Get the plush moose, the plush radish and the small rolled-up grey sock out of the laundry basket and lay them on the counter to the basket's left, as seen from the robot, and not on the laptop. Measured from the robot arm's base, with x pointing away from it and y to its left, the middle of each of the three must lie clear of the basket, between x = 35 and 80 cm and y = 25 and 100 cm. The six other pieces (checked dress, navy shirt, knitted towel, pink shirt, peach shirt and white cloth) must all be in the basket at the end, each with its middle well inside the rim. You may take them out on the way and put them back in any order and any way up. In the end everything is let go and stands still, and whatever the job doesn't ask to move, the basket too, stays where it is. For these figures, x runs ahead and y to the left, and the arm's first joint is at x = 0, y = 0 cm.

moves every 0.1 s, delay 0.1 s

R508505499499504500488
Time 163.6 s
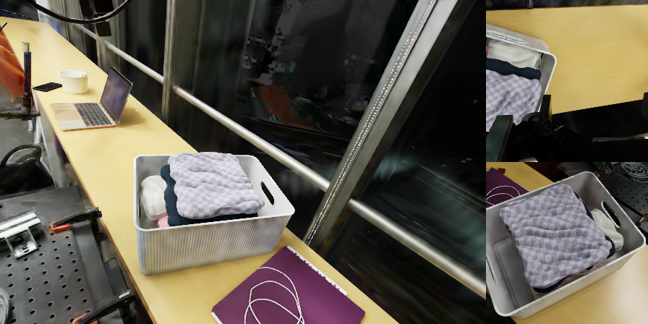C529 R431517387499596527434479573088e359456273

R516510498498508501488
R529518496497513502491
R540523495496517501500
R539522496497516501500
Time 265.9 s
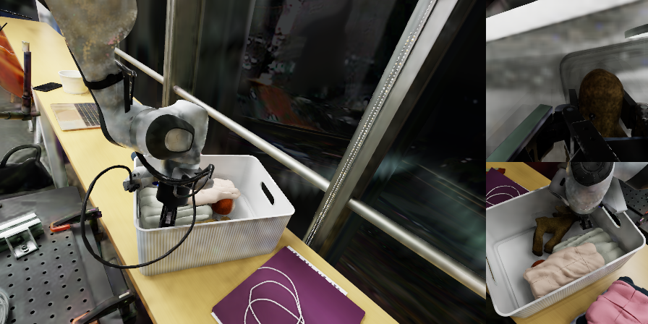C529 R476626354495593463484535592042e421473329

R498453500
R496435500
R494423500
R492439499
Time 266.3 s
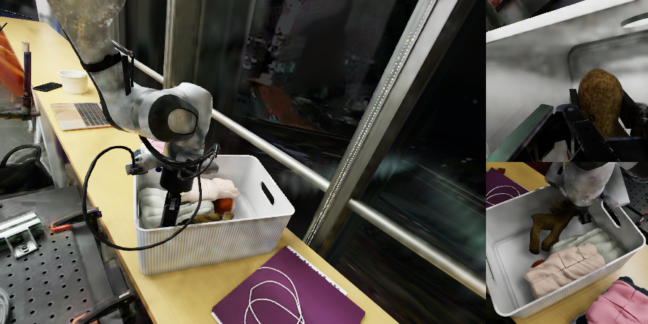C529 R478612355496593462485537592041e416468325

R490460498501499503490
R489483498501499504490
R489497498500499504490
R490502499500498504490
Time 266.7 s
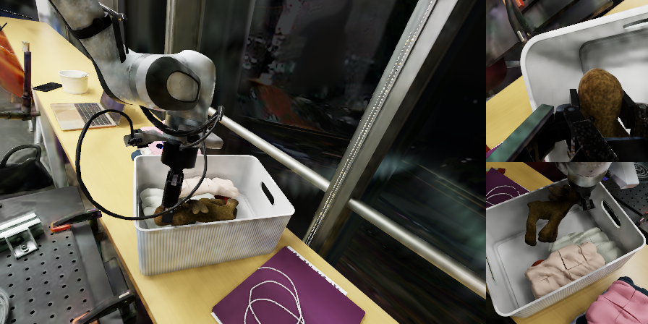C529 R478602355497593463486536592040e411463320

R492502500500498504490
R493501501500498503490
R495500502
R497500502
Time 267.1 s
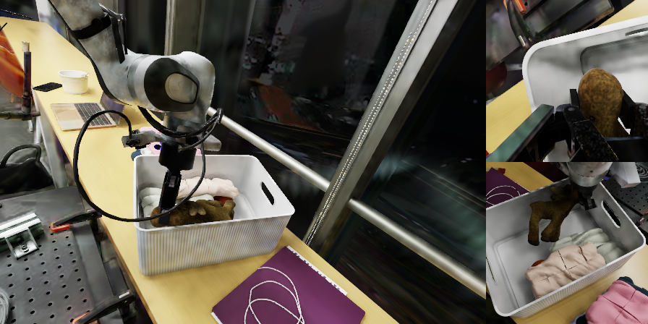C529 R476602354495593463484536592040e411463320

R498500502
R499500502
hold
hold
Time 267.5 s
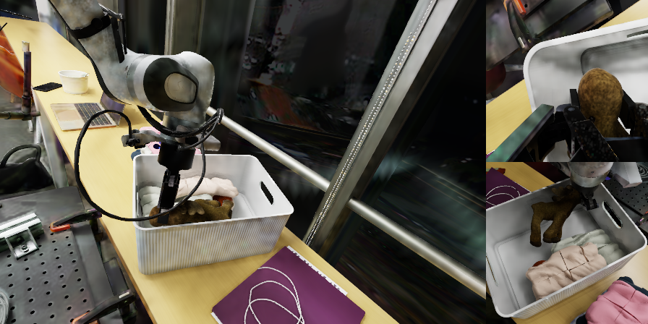C529 R475602355494593463483536592040e411463319

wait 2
R500476501500499500490
R500453501500498500490
R500437503501490500490
R501428505502483499490
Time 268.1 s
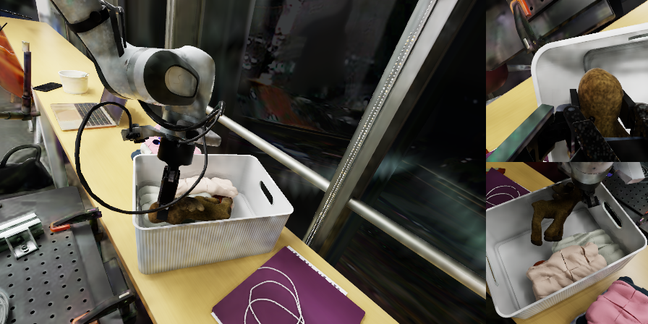C529 R475595355494592462479536591040e407461317

R499430505501477499490
R498436503500475498490
R494449505499474497490
R490460508499474497490
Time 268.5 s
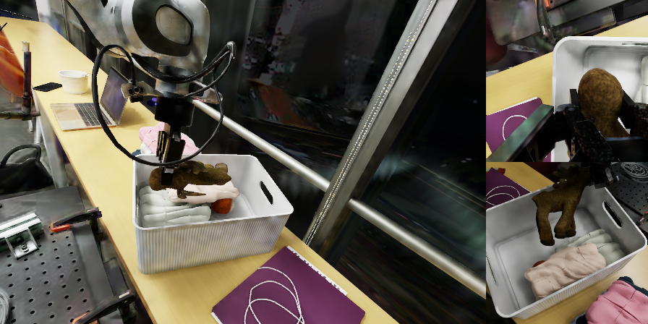C529 R473576360503593464457533584040e398456309

R482474514499474497490
R478483520499475497490
R483491515499482497490
R484495518499482496490
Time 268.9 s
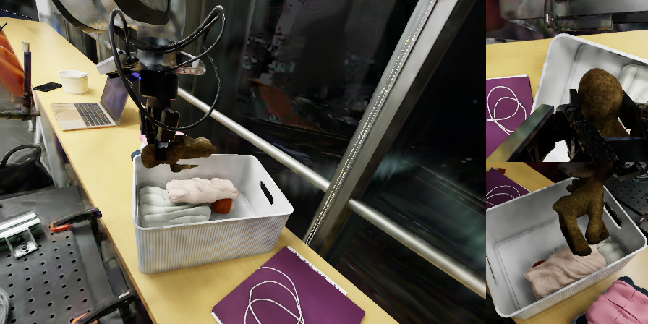C529 R465569367511593466437533570040e392453305

R484497521500482496490
R488498520500484496490
R485499525501482496490
R484499528502481496490
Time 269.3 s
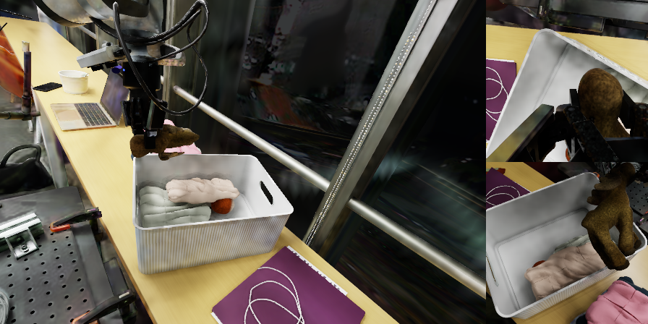C529 R457569374517593467425534557040e389453305

R487499525502483496490
R485498527503482496490
R484498529503480496490
R487497526503483497490
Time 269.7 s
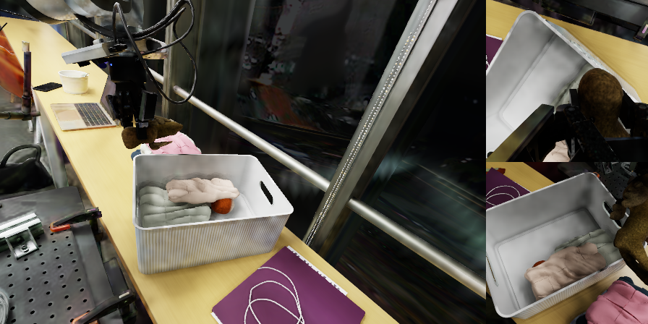C529 R449569383523593471416534542040e387453306

R484497528503482497490
R483498531503481497490
R487498528503483496490
R485499530503482496490
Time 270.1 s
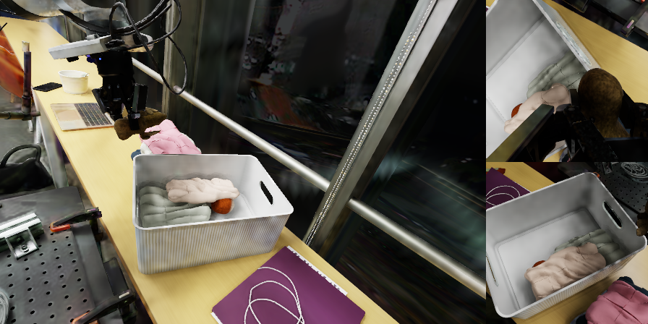C529 R441569391528593476409533525040e386453306

R483499532502480497490
R487500529502483497490
R485501532502482498490
R484502537503481498490
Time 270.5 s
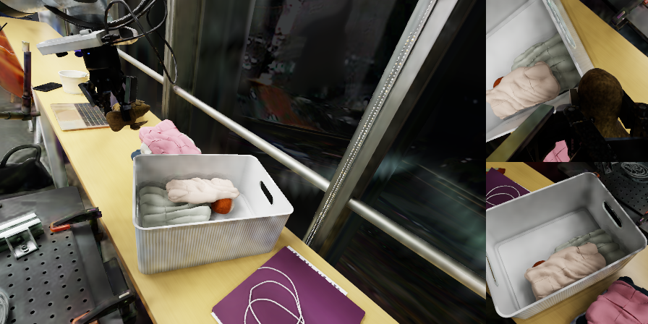C529 R433568399532593482406534508040e384453307

R487502534503483498490
R486506537503481498490
R484509540502479498490
R490509535502483498490
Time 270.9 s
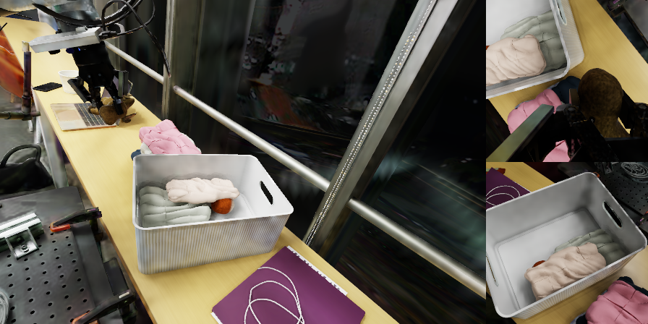C529 R425569406535593490407534489040e383453308

R489515536502485498490
R489521538503485499490
R492520535503487499490
R492528534502492499490
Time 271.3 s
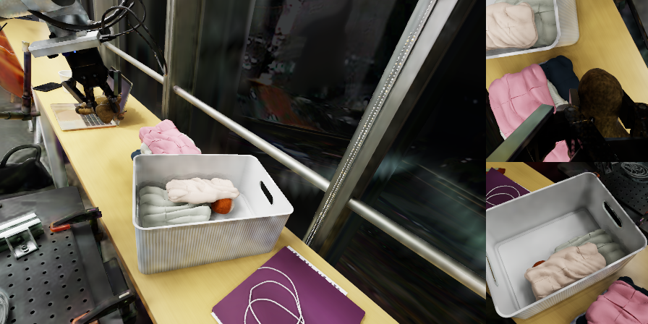C529 R419573413537593495410534475040e384454313

R492533534502496499490
R491539536503499499490
R494534532503501499490
R496538530504502499490
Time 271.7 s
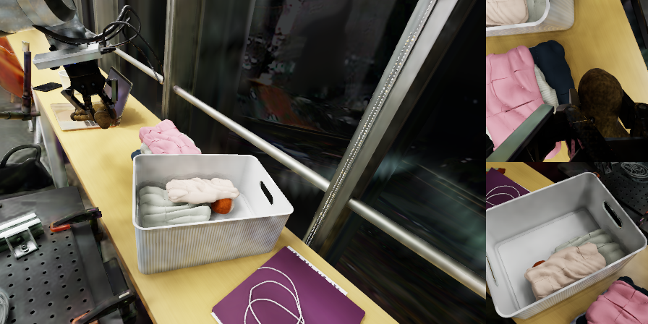C529 R415582419537593496411534469040e387457320

R497541529504502499490
R497546529504503499490
R499539526504503499490
R499542526504503499490
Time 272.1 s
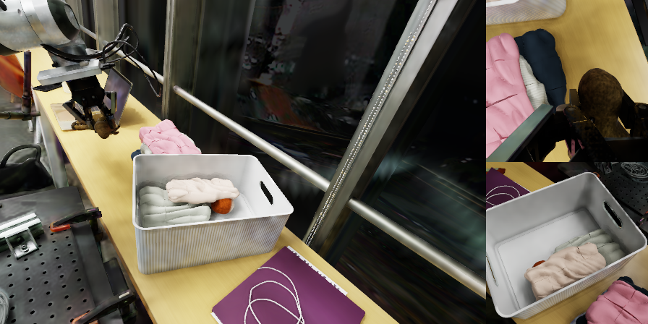C529 R412592423537593496411534469040e390461329

R499544527504503499490
R498548528505503499490
R500541525504503499490
R501544523504502499490
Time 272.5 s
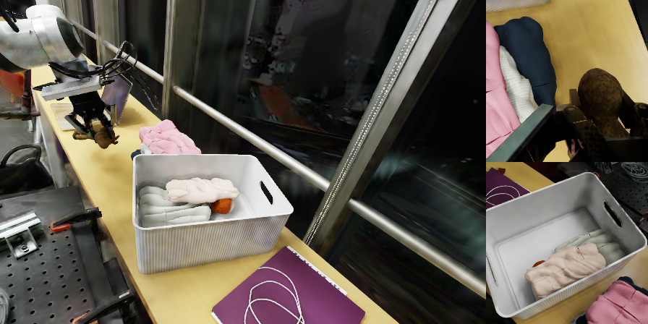C529 R410604426537593496411534469040e392467338

R503544522504502499490
R503544520505502499490
R504537518505503499490
R505533516504503499490
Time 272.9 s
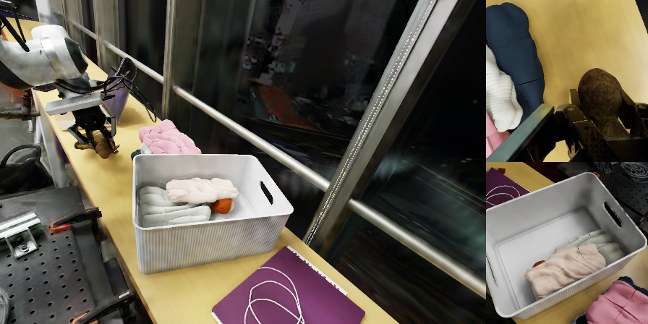C529 R409614429537593496411534469040e393473345

R506529514504502499490
R506526514505502499490
R506523512505502499490
R504522511504502499490
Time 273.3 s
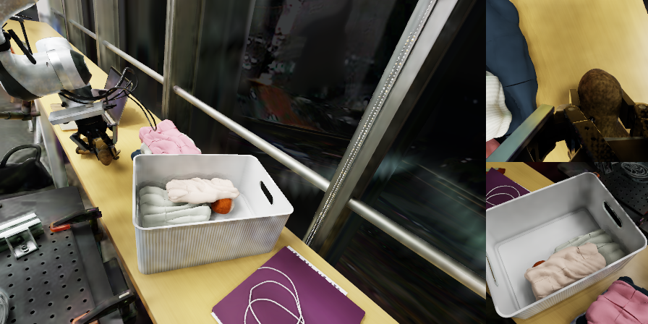C529 R409620430537593496411534469040e394476348

R503521510504502499490
R502521510504502499490
R502522510504502499490
R502522509504501499490
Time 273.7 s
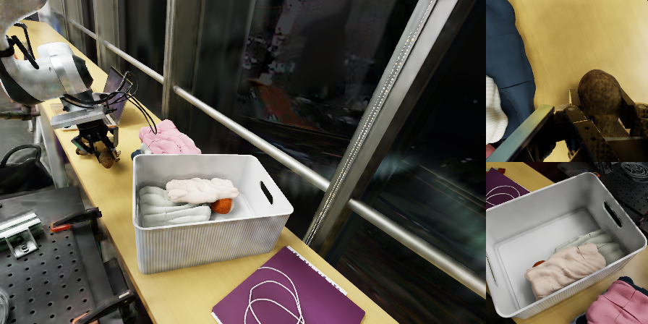C529 R409622430537593496411534470040e394478350

R503521509504501499490
R503518509503501499490
R502515508503501499490
R502513508503501499490
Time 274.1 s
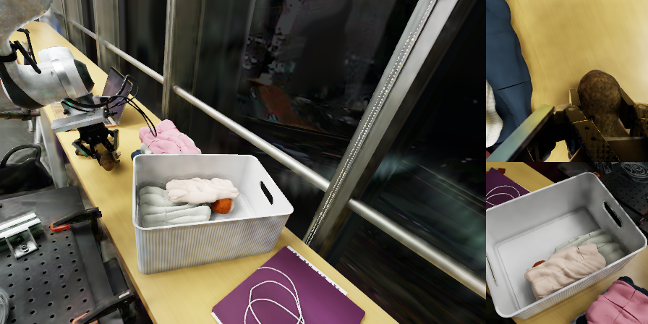C529 R410625430537593496411534470040e394480351

R502512507503501499490
R502512507503501499490
R503512507503501499490
R502511506503501500490
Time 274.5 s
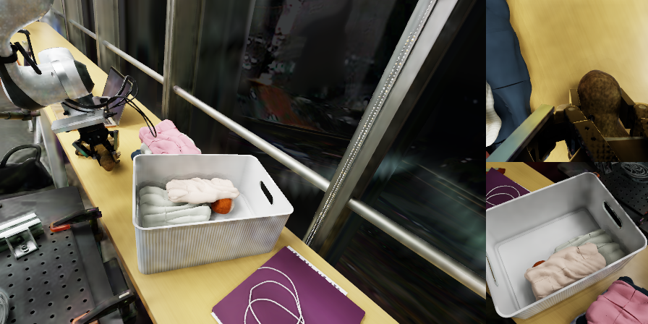C529 R410626431538593497411535471040e394480352

R502508505
R502504504
R501500503
R500498502
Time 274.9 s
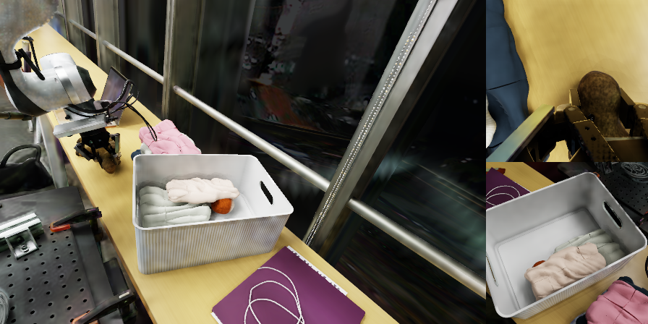C529 R410628432537593498411535472040e394482353

R500498501
R501498500
R501498499
R501498499
R501498499
R501498499
R501498499
R501498499
R500498499500500500533
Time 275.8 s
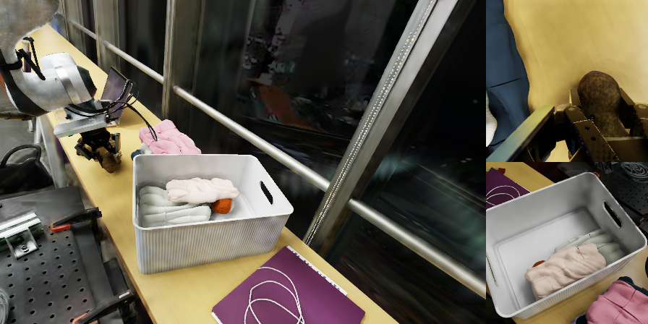C529 R410628432537593499411535472040e394482354

R500497499500500500533
R500496499500500500533
R500496498500500500525
R496489498500500500515
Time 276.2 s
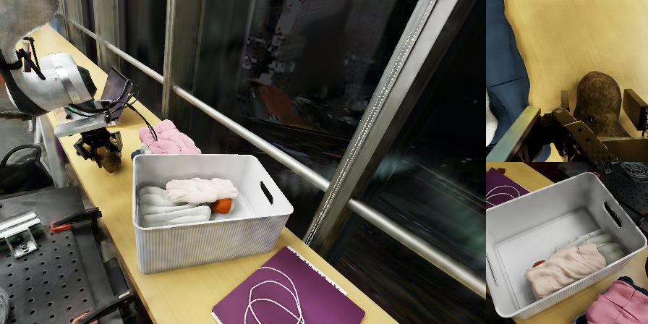C529 R410628433537593499411536472067e394482353

R493481498500500500505
R487464497
R482450494
R485441485499507500500
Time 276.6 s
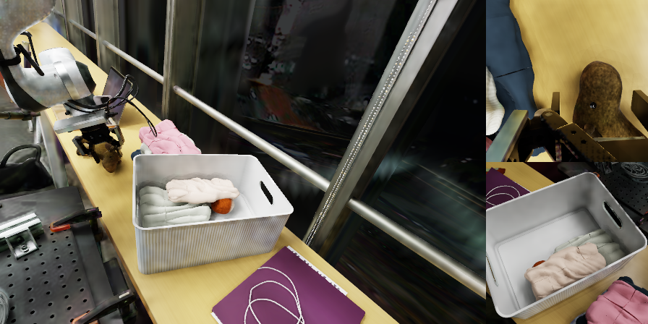C529 R408622436537593501411536473072e393479351

R491437477499513501500
R500438470500519502500
R506442467501523502500
R509445465501526503500
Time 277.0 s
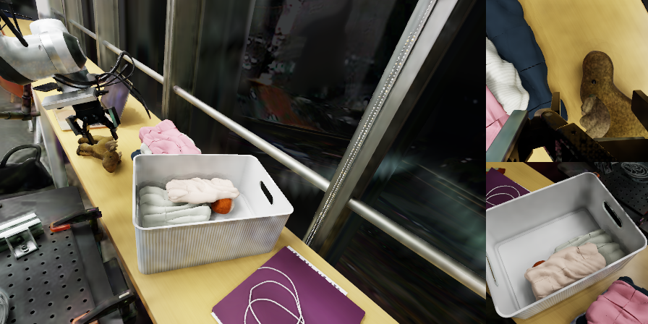C529 R407604434536593499407536489072e391470342

R510448464502527503500
R511452464502528503500
R512456464502528503500
R515462463502528504500
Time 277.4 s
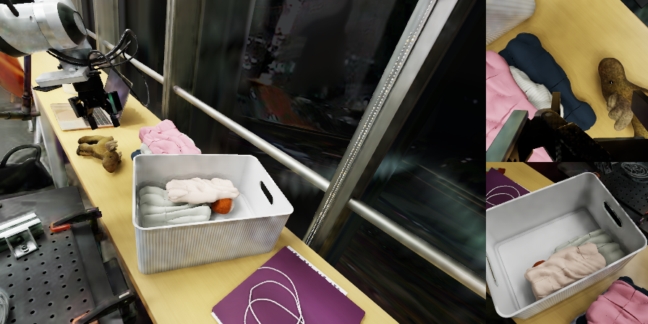C529 R412590428533594494407533516072e389463332

R518467464503527504500
R523473463503527504500
R527477463503528504500
R531483462503528504500
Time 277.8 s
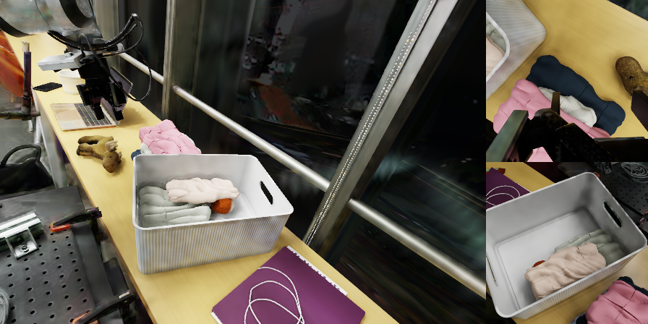C529 R420580421528596491414529542072e389459324

R533488462502528504500
R534493463502527504500
R534497464502526504500
R523499471501520504500
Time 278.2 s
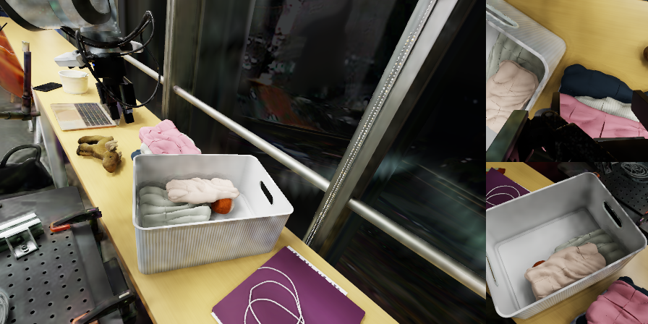C529 R433577413523597489428525565072e390457319

R522500473502520504500
R524500473503521504500
R518500477503517503500
R523500476503518504500
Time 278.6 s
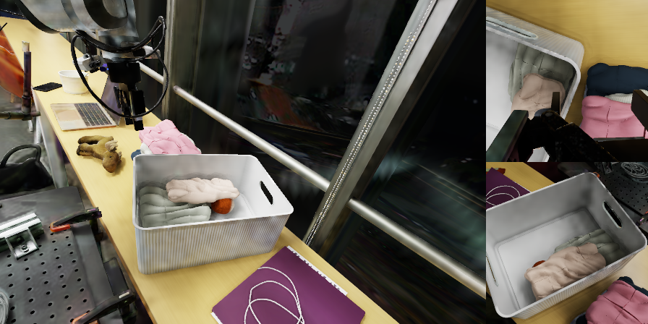C529 R443577407519597487442522578072e392457317

R525500476504520504500
R519500480504517504500
R523500479504518503500
R525501479505520504500
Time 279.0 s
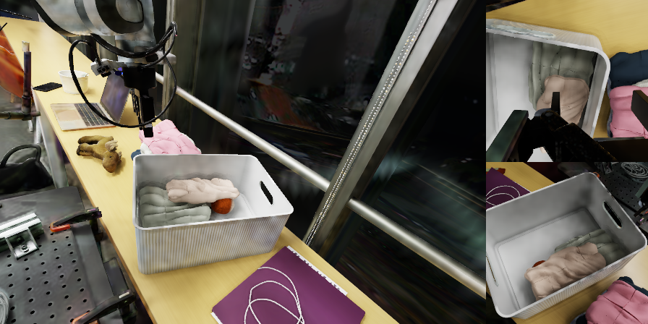C529 R452577402515598487456518588072e394456316

R518501482504517503500
R523501481504518504500
R525501480505520504500
R520501484504517504500
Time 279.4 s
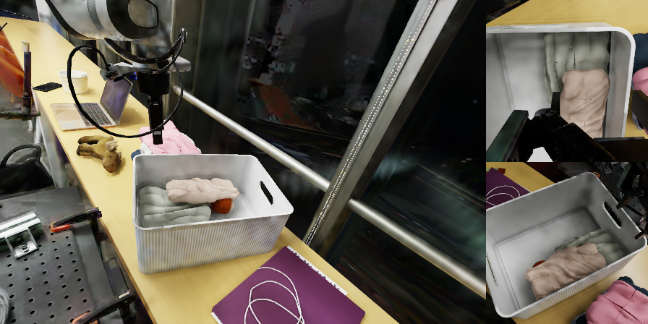C529 R461577396511599489473514595072e396456314

R525501484504519503500
R528501484505521504500
R521501489504517503500
R526504492504519504500
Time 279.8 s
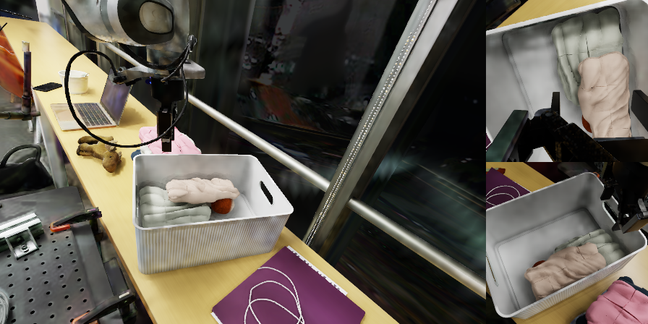C529 R470577390508599491491510599072e398457313

R530508496505521504500
R535513502505524504500
R537516505505524504500
R529516508504519504500
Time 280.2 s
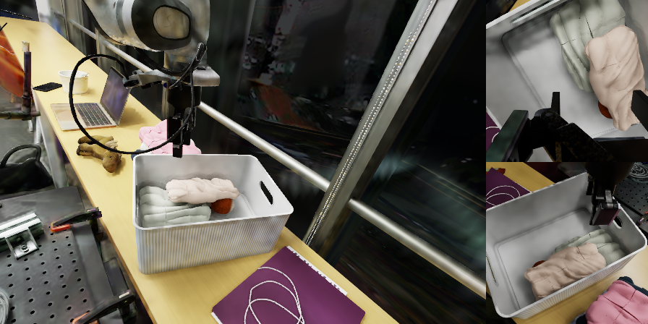C529 R480577387505600495513505599072e402458314

R523517512503516504500
R519516514503514504500
R516515515503513504500
R515513514503512504500
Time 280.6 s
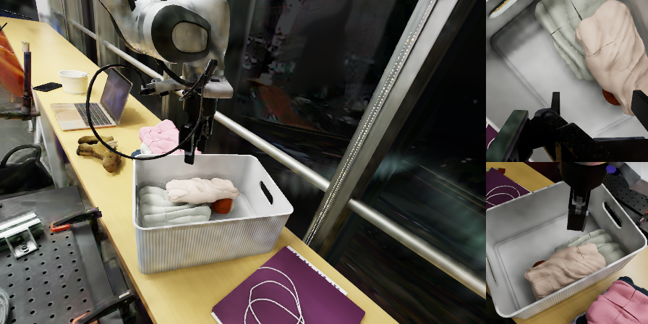C529 R487580389503600497527502596072e406461318

R512512511502510503500
R510511510502508503500
R507510510502507503500
R506510510502506503500
